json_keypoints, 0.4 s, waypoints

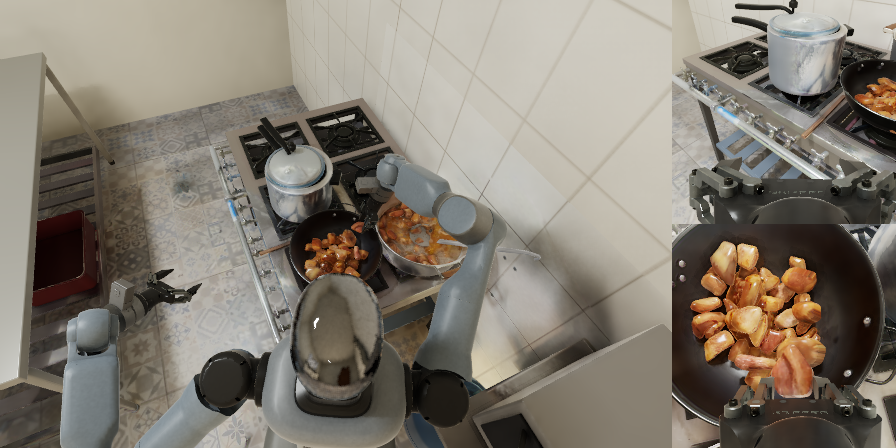R 582 -61 156, -5 24 -97, 97 25 1, 40. L 303 459 239, 76 -30 -58, -37 -93 -1, 103. Camera -139 0 1210, 57 2 -82, 7 -100 2
{"right": {"points": [587.8, -89.4, 272.5, 553.0, -68.7, 155.6, 611.3, -53.8, 156.4]}, "left": {"points": [211.4, 495.1, 307.7, 279.5, 401.7, 238.1, 325.5, 516.0, 238.9]}}

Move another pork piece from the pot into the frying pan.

{"right": {"points": [585.7, -82.9, 238.1, 554.2, -59.1, 121.7, 606.1, -47.3, 122.2]}}
